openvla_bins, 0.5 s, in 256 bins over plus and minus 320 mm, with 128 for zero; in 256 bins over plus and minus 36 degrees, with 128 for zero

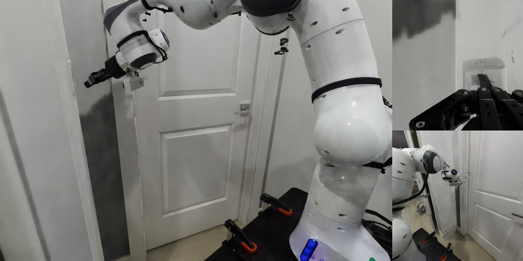R -408 -176 794, -88 39 25, -11 34 -93, 0. Camera 587, 4 -94 -34

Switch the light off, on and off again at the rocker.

127 128 128 128 128 128 0
